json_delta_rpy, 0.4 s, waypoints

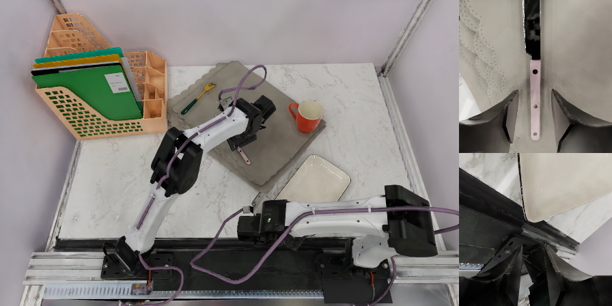R 72 -158 92, 36 -31 -88, 68 -56 47, 27. L 393 18 32, 40 27 -87, 51 -86 -3, 38. Camera -161 20 950, 49 2 -87, 0 -100 -2

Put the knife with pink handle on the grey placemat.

{"right": {"position": {"x": 0.0, "y": 0.0, "z": 0.1}}, "left": {"position": {"x": 1.6, "y": -0.6, "z": -21.3}, "rotation": {"roll": 0.1, "pitch": 0.0, "yaw": -0.4}, "grip": 0.46}}
